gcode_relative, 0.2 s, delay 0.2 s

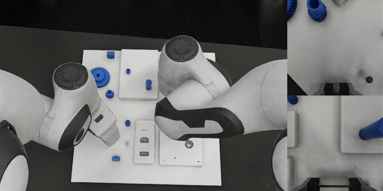R 545 -73 30, -1 0 -100, 100 2 -1, 39. L 472 145 23, -2 -1 -100, -64 -77 2, 8. Camera 147 -15 1021, 38 2 -92, 5 -100 0

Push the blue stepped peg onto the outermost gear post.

T1 G91 G1 X0.9 Y-5.5 Z19.4 A-0.1 B0.1 C0.1 S56.0
T2 G91 G1 X-0.1 Y0.2 Z13.5 A0.0 B0.1 C0.0 S26.8
